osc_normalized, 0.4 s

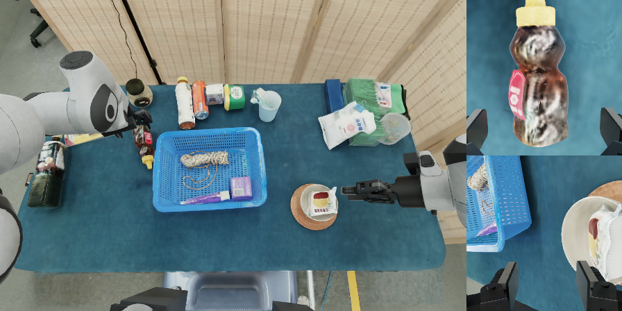R 413 -304 186, 5 75 -66, -4 -66 -75, 44. L 581 369 105, -1 0 -100, -41 91 1, 85. Camera 228 -14 834, 38 5 -92, 10 -99 -1

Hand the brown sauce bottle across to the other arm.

[0.041, 0.215, 0.162, -0.009, 0.008, 0.018, -0.20, 0.000, 0.000, 0.000, 0.000, 0.000, 0.000, -1.00]
